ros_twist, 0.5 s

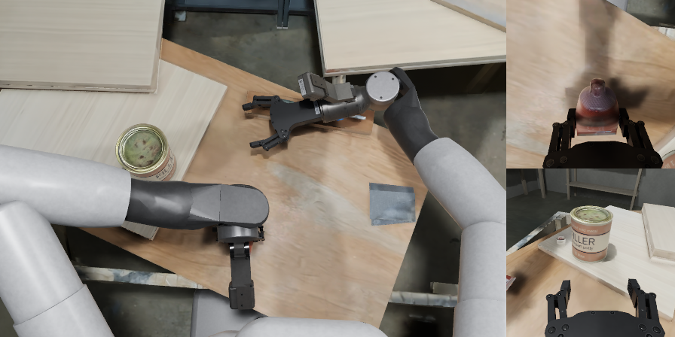R 478 75 132, -22 95 -21, 97 24 8, 72. L 262 88 65, 3 1 -100, -8 100 0, 52. Camera 105 56 1044, 30 1 -96, 4 -100 0

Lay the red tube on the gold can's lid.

right_twist: {linear: {x: 0.000, y: 0.000, z: 0.000}, angular: {x: 0.00, y: 0.00, z: 0.00}}
right_gripper: {position: 0.072}
left_twist: {linear: {x: 0.167, y: 0.088, z: 0.131}, angular: {x: -0.01, y: -0.01, z: 0.03}}
left_gripper: {position: 0.011}
